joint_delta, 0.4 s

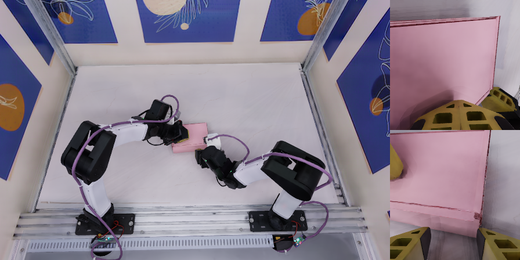R joints 53 95 26 30 25 31, 277 -55 25, 76 31 -57, 27 -95 -16, 44. L joints -29 105 58 -8 34 -43, 322 15 53, 13 -71 -69, 1 -69 72, 0. Camera -179 -11 955, 51 -1 -86, -2 -100 0

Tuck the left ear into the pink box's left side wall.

R506490492502494500501 L497505492490487500500
